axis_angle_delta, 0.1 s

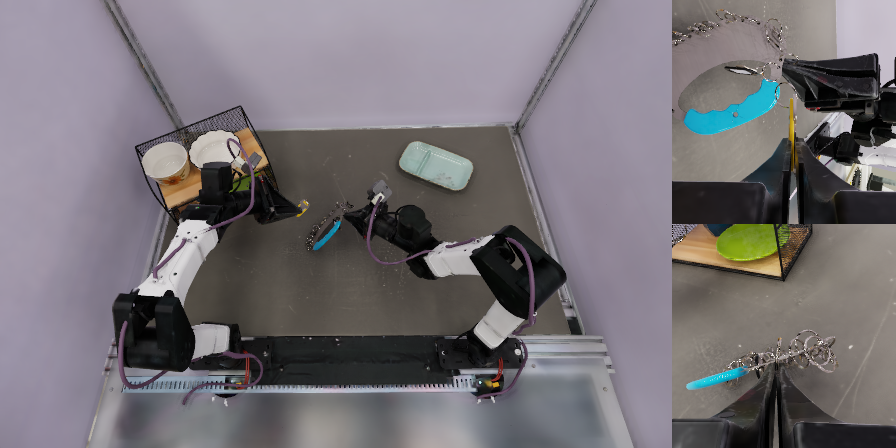R 321 8 139, 60 80 -9, 78 -60 -14, 2. L 296 137 214, 43 -80 -42, -10 -50 86, 4. Camera -165 16 960, 49 3 -87, 0 -100 -3

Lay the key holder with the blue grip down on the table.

right position: -1.4 -0.7 -4.3; rotation: -0.84 0.46 0.29 17.4; gripper: 0.0
left position: -1.7 1.8 0.7; rotation: 0.50 -0.75 -0.43 14.1; gripper: 0.0
